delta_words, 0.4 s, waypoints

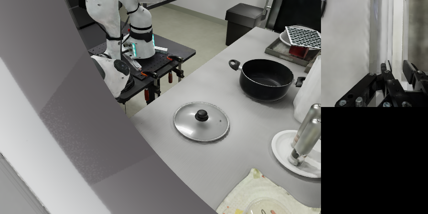R -303 798 774, -48 88 -2, 62 35 70, 23. Camera 783, 0 67 75, 100 0 0

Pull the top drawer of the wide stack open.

R down 39 near 2 tipaway 0 open 18
